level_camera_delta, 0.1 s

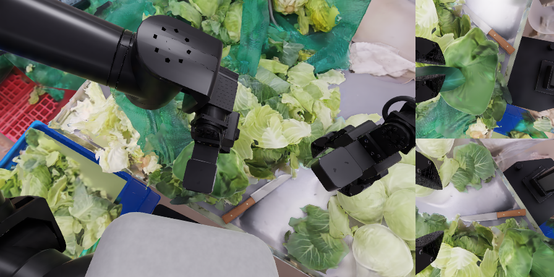R 251 561 122, -8 100 -4, -48 0 88, 66. L 15 592 182, 1 100 0, -97 1 23, 13. Camera 813, 0 94 33, 100 0 0

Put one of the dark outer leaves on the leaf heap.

R500500500500500500499 L501500500499500500495
